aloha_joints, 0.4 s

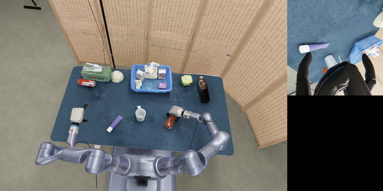R joints 32 -86 46 -54 -20 -44 -110, 395 -218 26, -48 24 -84, 51 86 -5, 47, tips -31 94 116, -50 130 136, -46 76 90, -56 72 72, -63 75 51. L joints -7 -66 -4 -94 82 82 4, 348 431 176, 41 -54 -73, 89 4 46, 96, tips 30 74 132, 43 155 136, 39 78 82, 46 79 64, 56 80 46. Camera -110 17 1359, 47 1 -88, 4 -100 2
[-0.130, -1.148, -0.067, -1.632, 1.427, 1.433, 0.075, 1.00, 0.030, 0.074, 0.132, 0.043, 0.155, 0.136, 0.039, 0.078, 0.082, 0.046, 0.079, 0.064, 0.056, 0.080, 0.046, 0.563, -1.499, 0.805, -0.948, -0.352, -0.769, -1.923, 0.48, -0.031, 0.094, 0.116, -0.050, 0.130, 0.136, -0.046, 0.076, 0.090, -0.056, 0.072, 0.072, -0.063, 0.075, 0.051]

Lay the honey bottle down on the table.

[-0.130, -1.148, -0.067, -1.632, 1.427, 1.433, 0.075, 0.99, 0.030, 0.074, 0.132, 0.043, 0.155, 0.135, 0.039, 0.078, 0.082, 0.046, 0.079, 0.064, 0.056, 0.080, 0.046, 0.567, -1.501, 0.804, -0.940, -0.349, -0.779, -1.918, 0.86, -0.035, 0.086, 0.125, -0.050, 0.143, 0.136, -0.046, 0.076, 0.090, -0.056, 0.072, 0.072, -0.063, 0.075, 0.051]
